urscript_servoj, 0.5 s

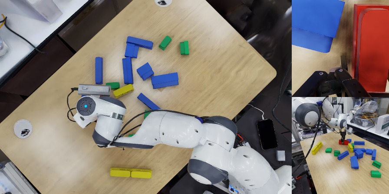R joints 1 54 25 -78 -23 127 -102, 687 248 24, -2 2 -100, -75 -66 0, 49. Camera 520 119 1339, 5 -5 -100, -71 -70 0
servoj([0.0184, 0.9368, 0.4365, -1.3602, -0.3930, 2.2237, -1.7756])
rq_move(113)

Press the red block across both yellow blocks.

servoj([0.0298, 0.9376, 0.4238, -1.3567, -0.4168, 2.2289, -1.7673])
rq_move(115)
